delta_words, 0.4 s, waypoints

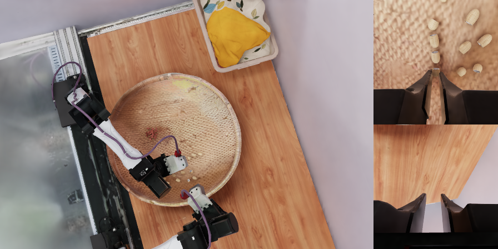R 141 1271 -104, 30 88 36, 73 -45 51, 23. L -76 1464 58, 41 90 17, 36 2 -93, 12. Camera 1493, 2 99 16, 100 -2 0

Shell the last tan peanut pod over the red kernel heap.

R right 2 ccw 1 open 1 L right 1 down 3 away 3 tipaway 1 tipright 1 close 3
